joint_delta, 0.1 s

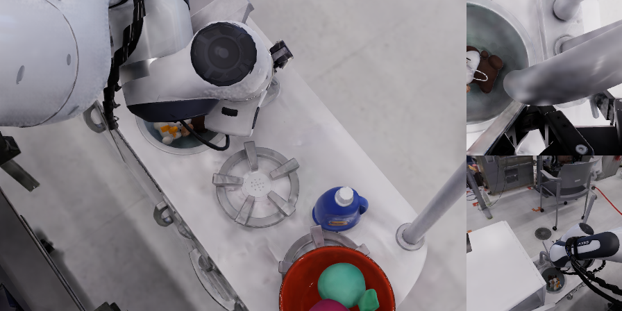R joints 8 100 4 -49 35 167 67, 721 122 56, 32 24 -92, 95 -10 31, 51. Camera 418 -250 983, 20 29 -94, 82 -58 0

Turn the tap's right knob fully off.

R497490490484504497513501
